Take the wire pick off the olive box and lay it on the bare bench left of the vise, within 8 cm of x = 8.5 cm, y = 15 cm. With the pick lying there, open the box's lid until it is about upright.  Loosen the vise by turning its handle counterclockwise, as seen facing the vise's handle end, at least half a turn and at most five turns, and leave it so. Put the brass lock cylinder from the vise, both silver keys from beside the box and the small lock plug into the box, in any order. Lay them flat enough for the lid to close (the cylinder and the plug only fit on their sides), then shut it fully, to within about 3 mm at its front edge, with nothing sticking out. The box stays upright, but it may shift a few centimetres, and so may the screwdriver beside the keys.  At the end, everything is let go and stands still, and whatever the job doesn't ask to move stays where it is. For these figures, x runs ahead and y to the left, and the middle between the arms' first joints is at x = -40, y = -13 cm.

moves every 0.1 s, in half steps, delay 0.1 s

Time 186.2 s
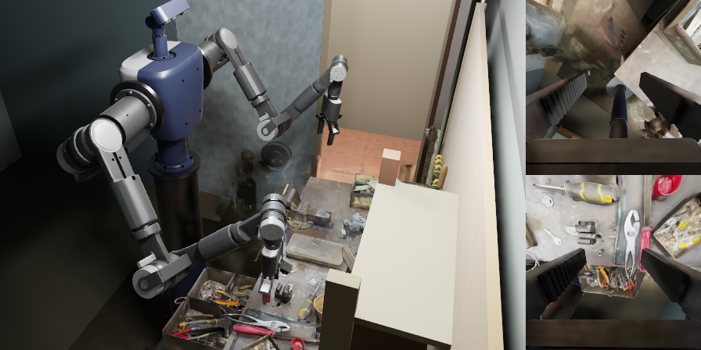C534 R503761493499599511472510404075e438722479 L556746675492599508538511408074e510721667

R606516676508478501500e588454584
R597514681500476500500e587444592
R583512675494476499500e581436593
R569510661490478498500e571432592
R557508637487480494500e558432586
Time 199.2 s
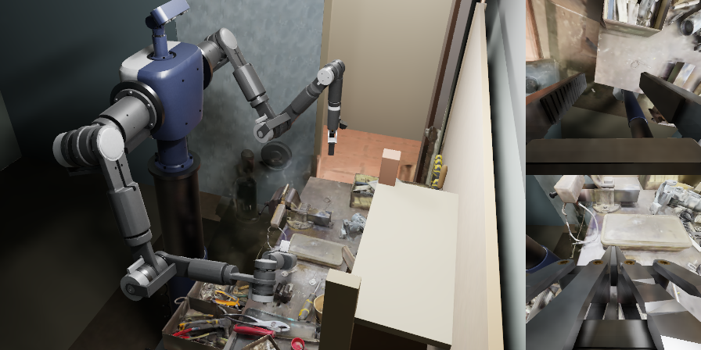C534 R516773538523563574595500470000e421741495 L559742647503600503481503402074e510720665

L421502342494594499500e493498483
L391510353496596501500e493498481
L367516369499596504500e491498479
L352522393501592508500e491498479
L344524421504586512500e491498479
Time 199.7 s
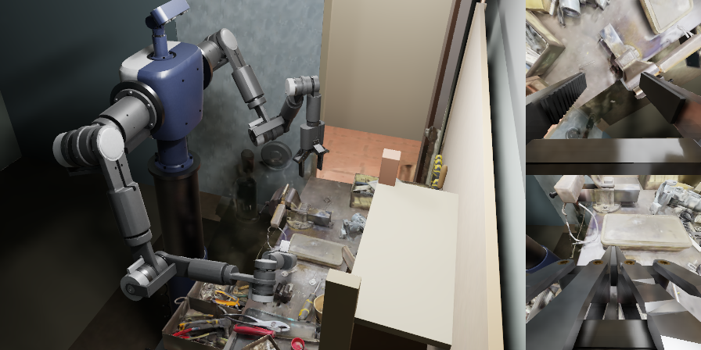C534 R516773538523563574595500470000e421741495 L533745609500600496413498451074e509719660

L348526448506576511500e491498481
L362524471506566511500e491500483
L385522489506554511500e492500487
L415516499505540509500e493500491
L450510502503522504500e495500495
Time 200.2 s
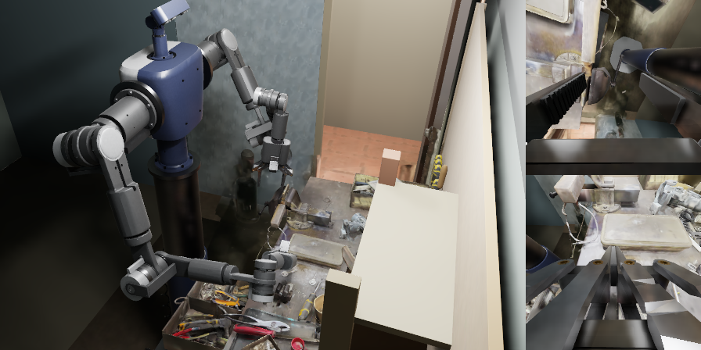C534 R516773538523563574595500470000e421741495 L498751599489599504401488510074e507719656

L482504501500508500500e498500498
hold
hold
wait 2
L494532489497510496500e493512507
L485590470494528489500e479534521
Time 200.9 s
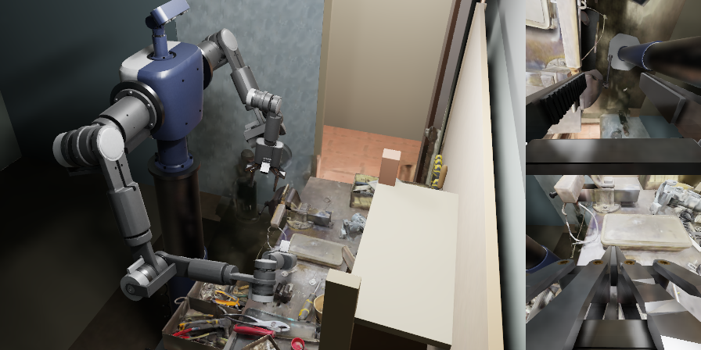C534 R516773538523563574595500470000e421741495 L494752598489599504403488519074e506719656

L482604472494532487500e473540524
L487560494499516492500e484524517
L494518503
hold
hold
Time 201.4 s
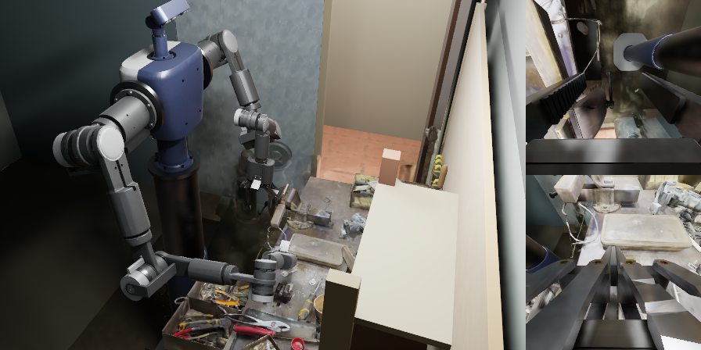C534 R516773538523563574595500470000e421741495 L490767593496600502406495535074e502725659

hold
R503510506498498500507 L502506500500500500495
R504520512 L502512500500498500495
R504524514 L502514500500498500494
R502526514 L504514499500498500494
R502518510 L502510500500500500494e479514497
R502518510 L500510500500500500494e475516496
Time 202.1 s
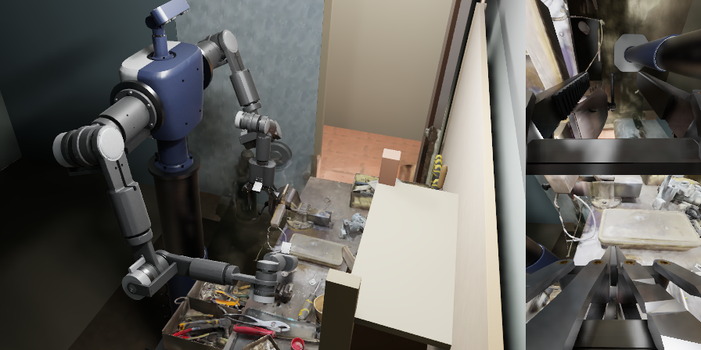C534 R517778540523564573596499471000e421742496 L492769593496600502406496533065e502726660

R504524512 L496514499500498502494
R502526514 L500514500500498502494
R502526514 L502514500500498500494
R502518510 L502510500500498500494
R503508518 L498512500500500500494e482512499
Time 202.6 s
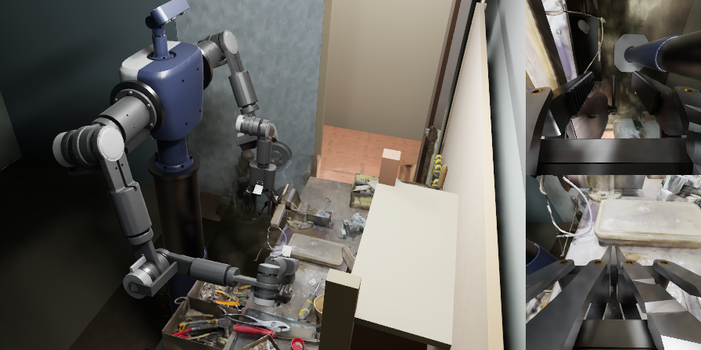C534 R518783543523564573596499471000e421742498 L492772593496600501405496532056e499728660

R508502525 L498516500500500500494e478516499
R508500525 L494518499500500502494
R504500514 L498510500500500500494
R501500504 L500502500500500500494
L500500500500500500494
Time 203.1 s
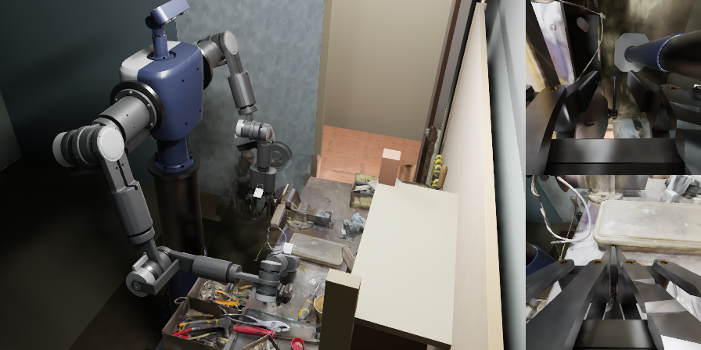C534 R519784547523564574596499471000e422742501 L492775593496600502405495532043e497731661

L500500500500500500494
L500500500500500500494
L498500500500500500494
L500500500500500500494
L500500500500500500494
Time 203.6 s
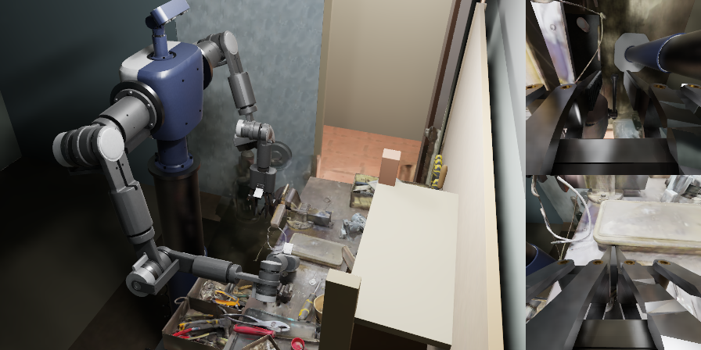C534 R519784547523564574596499471000e422742501 L492775593496600502405495532032e497731661

L500500500500500500494
L500500500500500500494
L500500500500500500494
L500500500500500500494
L500500500500500500494
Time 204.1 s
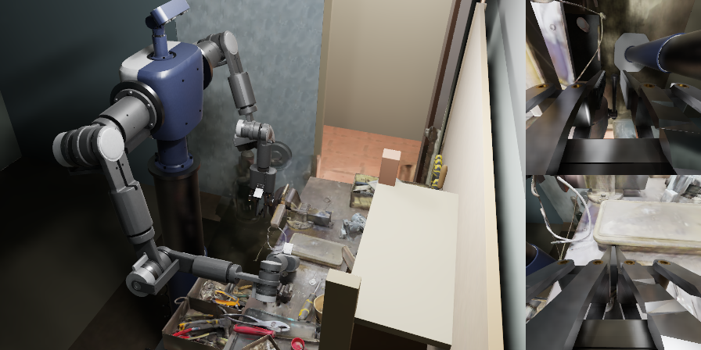C534 R519784547523564574596499471000e422742501 L492775593496600502405495532021e497731661

L500500500500500500494
L500500500500500500494
L500500500500500500494
L500500500500500500495
L500500500500500500495
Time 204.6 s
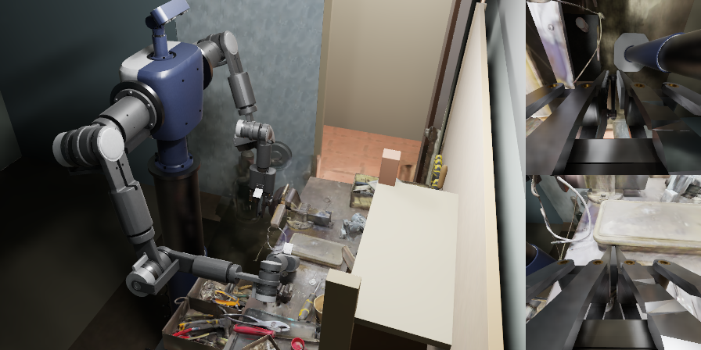C534 R519784547523564574596499471000e422742501 L492776593495600502405495532011e496731661

L500500500500500500495
L500500500500500500495
L500500500500500500507
R500492502 L501488504502502502500
R501484504 L501476506
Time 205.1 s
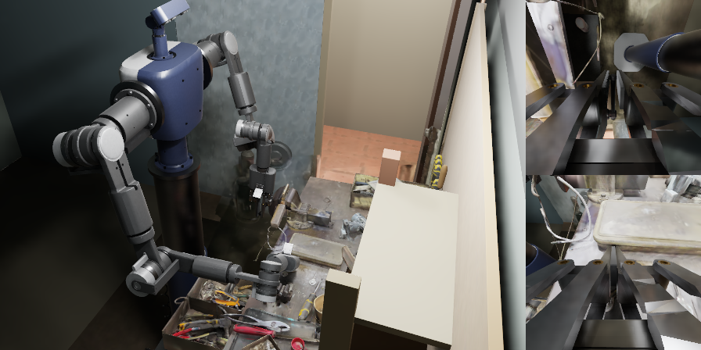C534 R519784547523564574596499471000e422742501 L492775593495600502405495532011e497731661

R501482504 L503472506502502502500
R502478502 L503474510502502502500
R504474499 L504474512504502501500
R504472499 L506476511505502503500
R504474499 L506478513
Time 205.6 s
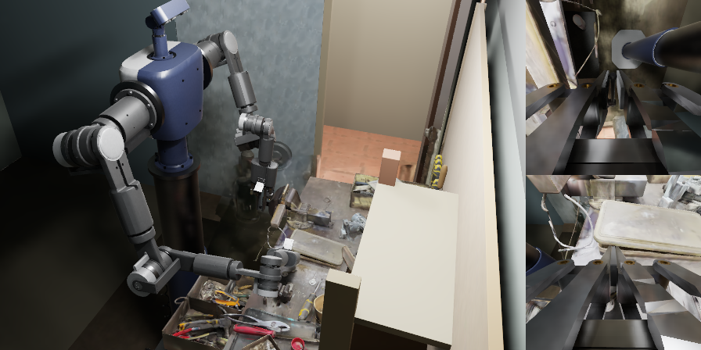C534 R519780548523564573596500471000e423742501 L492769596493600506406492534011e498729659

R506472499 L504478516502500502500
R508472499 L505478517504500501500
R508472499 L507480519506496499500
R510472498 L507482521508494499500
R510474498 L507482519510494498507
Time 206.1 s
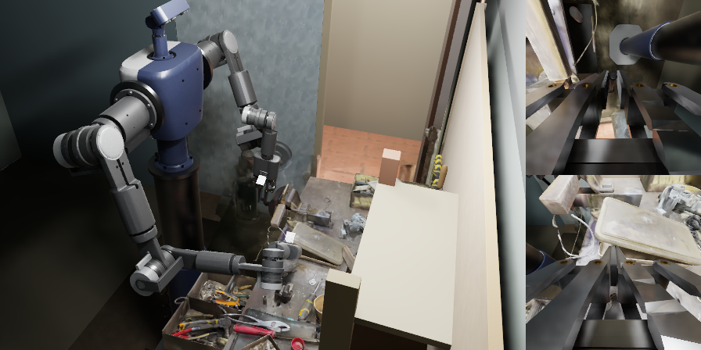C534 R520773548522564573596500471000e425740500 L494764601492599510406489534012e499727657

R510474497 L507484521510494497500
R512474496 L507486521508494497500e516486500
R512474496 L507488521508494497500e521486503
R514474498 L510490525510494497500
R516474496 L510494527508494499500
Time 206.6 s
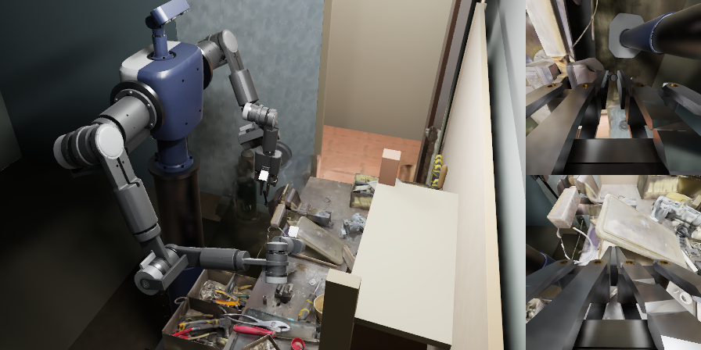C534 R523767547522564573596500471000e429738499 L496761607494598518404489527013e501724657

R514474496 L508494525508494499500
R514476496 L508498527506494499500e522492515
R516476496 L508500525504494501500e528492522
R517476495 L510500529504494501500
R517476495 L510502527507494503500
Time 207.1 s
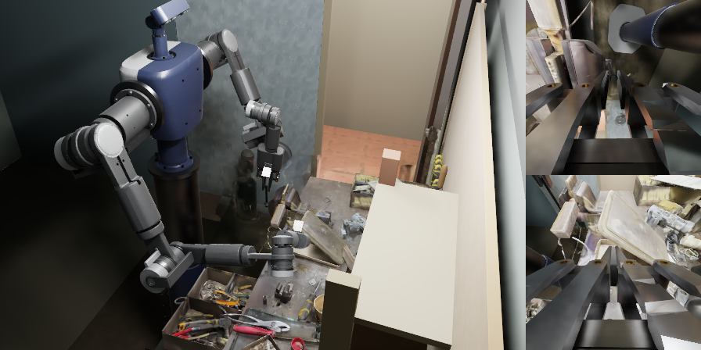C534 R526760547522564573596499471000e433735498 L498759613493597522403488522013e505723659

R517476495 L510506529507494503500
R517478495 L510506527504494501500e522496525
R519480495 L508510527501494506500e528496536
R521480493 L512512528498496512500
R521480495 L510512527496494513500
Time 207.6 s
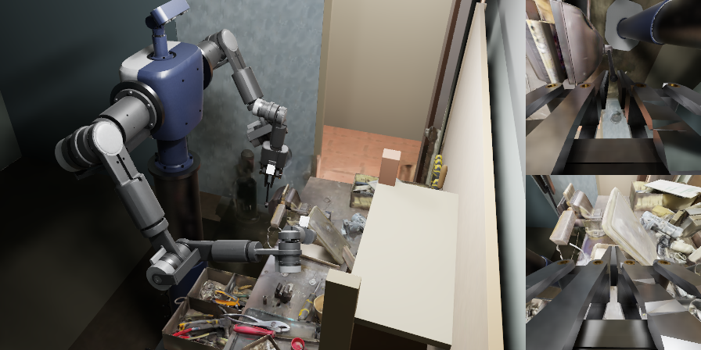C534 R531755545522564574596499471000e438731497 L500760619487596524403483518013e509723665

R521480495 L508514525496494513500
R521480493498502500500 L508518525496494515500
R519482493496502501500 L510518525496494515500e515506546
R521482495496504501500 L509520521492496515500e514506554
R523482494496506501500 L509522521488498516500
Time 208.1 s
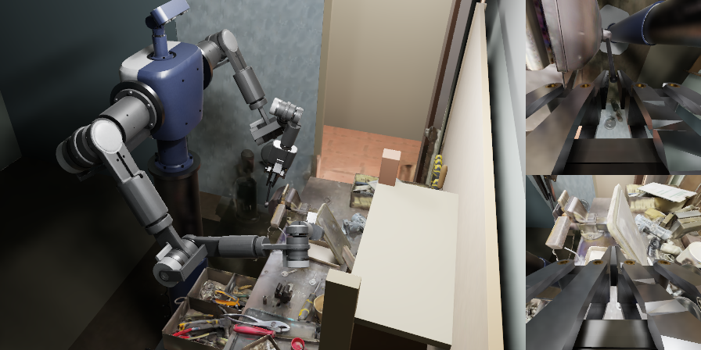C534 R536751543523565572595499470000e443727497 L501764625473594519406470515013e511726675

R521484495496506501500 L507522521486498516500
R521486493494508501500 L507524519484498517500
R523486492494508501500 L506524515484498517500
R521486495496506501500 L506524515484496517500
R523486494496506501500 L504526514484498515500
